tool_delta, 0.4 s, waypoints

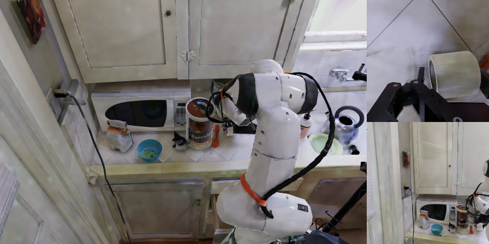R 244 1047 926, -20 95 26, -98 -18 -10, 71. Camera 1077, 0 73 68, 100 0 0

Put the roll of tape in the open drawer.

R502500499499500500447
